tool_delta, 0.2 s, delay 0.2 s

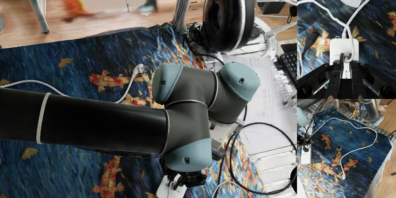R 130 753 121, -18 92 -35, -89 0 46, 13. Camera 809, 7 89 45, 100 -8 0

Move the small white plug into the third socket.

R484499467500500500487
